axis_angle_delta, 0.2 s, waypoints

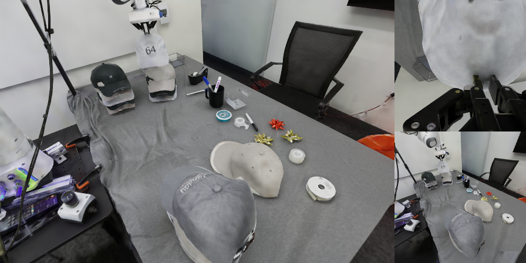R 684 368 330, 19 45 -87, -91 40 0, 16. Camera 265 -715 617, 40 63 -67, 81 -58 -6

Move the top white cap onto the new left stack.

position: 2.8 0.0 -5.3; rotation: -0.56 0.63 -0.54 1.1; gripper: 0.0
